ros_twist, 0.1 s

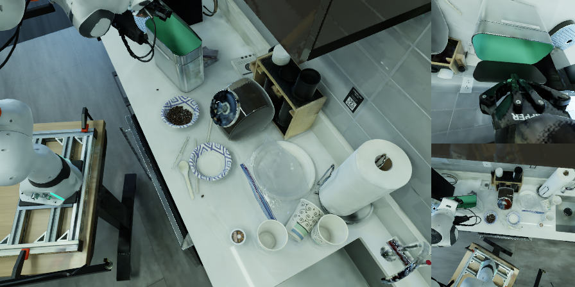R 432 458 306, 51 51 -69, -70 71 0, 1. Camera 544 -410 988, 3 46 -89, 100 -6 0

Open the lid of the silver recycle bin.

twist: {linear: {x: 0.071, y: 0.044, z: 0.006}, angular: {x: 0.00, y: -0.01, z: 0.07}}
gripper: {position: 0.000}
